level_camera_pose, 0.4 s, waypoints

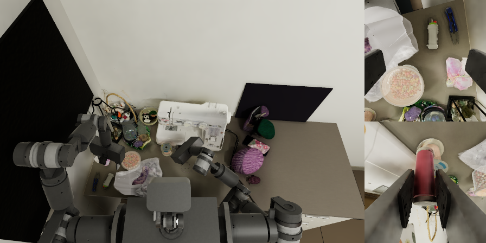R -31 1104 516, -47 77 43, -69 -1 -73, 19. L -361 1041 406, -15 97 -19, -94 -8 34, 85. Camera 1230, 0 85 53, 100 0 0
R492776379453577543431499427019 L410760351485597481406492534085

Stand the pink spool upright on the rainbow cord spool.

R478775384458577548424499435000 L410760352485597481406492534086
